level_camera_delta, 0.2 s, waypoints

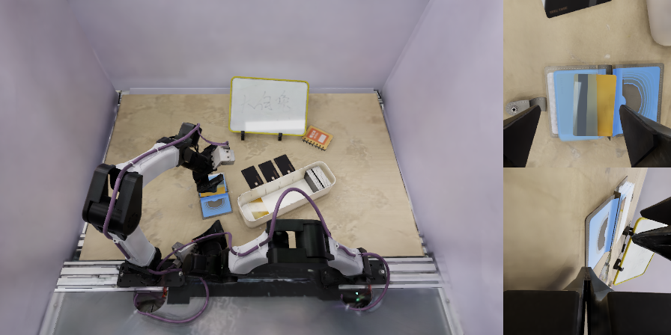R -111 938 314, -31 43 85, -9 -90 42, 0. L -126 896 465, 58 81 10, 20 -3 -98, 88. Camera 957, 1 87 49, 100 -1 0

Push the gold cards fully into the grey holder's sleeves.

R499499500500500500500 L494507498500499505501
